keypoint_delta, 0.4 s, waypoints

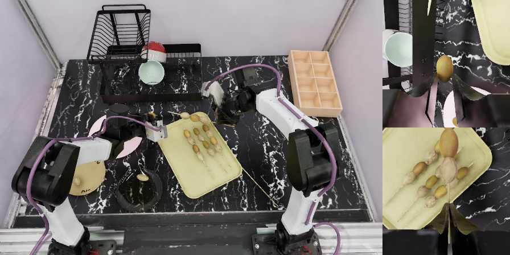R 83 826 539, -65 74 18, 27 -1 96, 1. L -167 868 583, 56 47 68, 10 78 -62, 20. Camera 956, -1 85 53, 100 1 0

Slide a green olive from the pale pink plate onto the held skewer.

R500500500501500504498500495 L501492531555460467568457447
